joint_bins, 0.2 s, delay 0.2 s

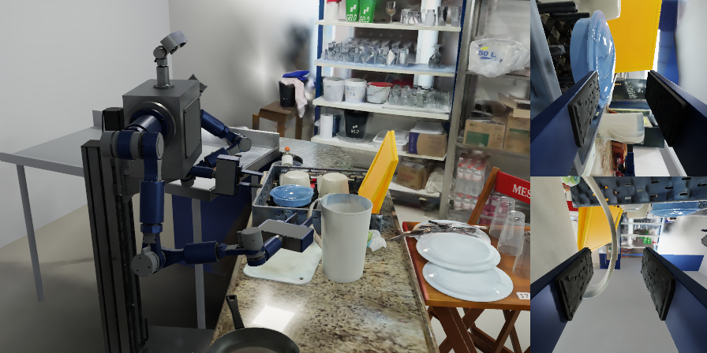R joints -90 74 96 -99 -77 -71 -79, 468 -144 179, 37 93 0, -93 37 -1, 44. L joints 42 65 64 -124 59 134 149, 284 262 155, 99 -7 -8, 8 -1 100, 41. Camera 521 -1774 918, -10 93 -34, 99 11 0

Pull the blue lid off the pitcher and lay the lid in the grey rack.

127 128 129 126 128 128 129 133 128 129 128 126 129 130 130 117
